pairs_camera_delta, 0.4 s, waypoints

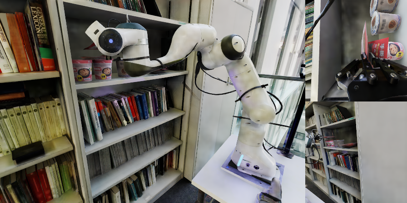R -229 -280 763, -30 -29 91, -1 95 30, 16. Camera 601, 1 -95 -31

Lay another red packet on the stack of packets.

position x=+108 y=-64 z=+90 rotation rx=+0.8 ry=-2.5 rz=-0.4 grip=-1
